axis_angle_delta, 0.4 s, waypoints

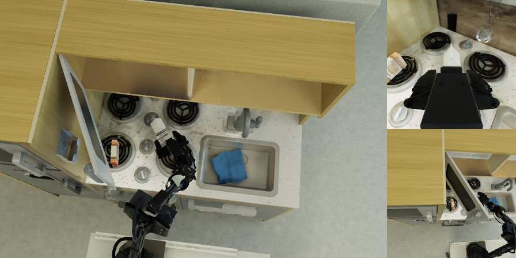R 368 -26 99, 68 53 -51, 61 -79 -2, 49. Camera 53 -149 1249, 30 4 -95, 14 -99 0

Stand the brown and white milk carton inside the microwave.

position: 4.1 2.9 -3.4; rotation: -0.68 0.73 -0.10 0.2; gripper: 5.0
